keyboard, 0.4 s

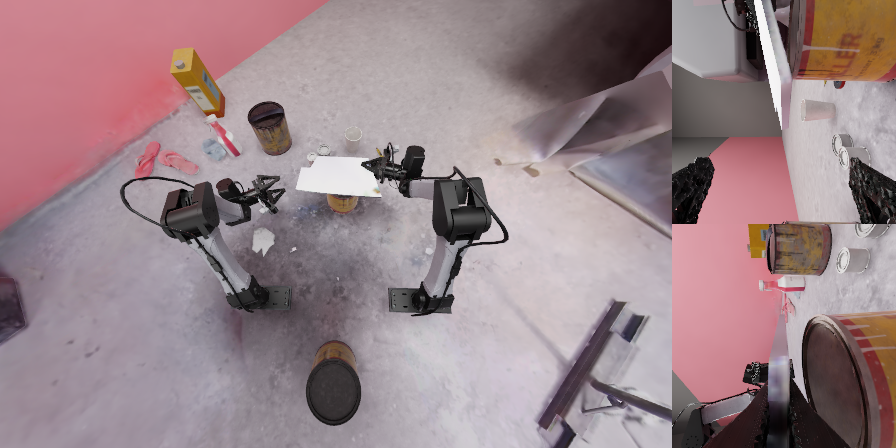R 98 647 434, -90 20 38, 18 98 -9, 10. L -242 681 369, 88 6 48, -4 100 -5, 93. Camera 907, -2 96 29, 100 2 0

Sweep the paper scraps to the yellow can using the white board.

R> d13 f16 w21 i1 q5 j2 x10
